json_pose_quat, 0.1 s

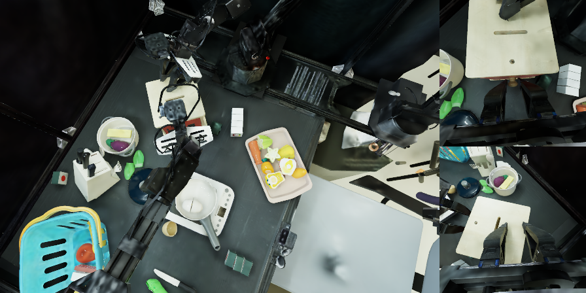R 178 -258 123, 40 56 -72, 81 -58 0, 33. L 85 -163 63, 40 -49 -77, -77 -64 1, 23. Camera -108 -1 700, 11 -24 -96, -91 -41 0
{"right": {"position": [0.178, -0.258, 0.123], "rotation": [0.170, -0.825, -0.425, -0.333], "gripper": 0.033}, "left": {"position": [0.085, -0.163, 0.063], "rotation": [0.148, 0.853, -0.399, 0.303], "gripper": 0.023}}

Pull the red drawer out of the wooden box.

{"right": {"position": [0.174, -0.261, 0.116], "rotation": [0.166, -0.828, -0.430, -0.318], "gripper": 0.032}, "left": {"position": [0.056, -0.127, 0.059], "rotation": [0.138, 0.854, -0.403, 0.297], "gripper": 0.010}}
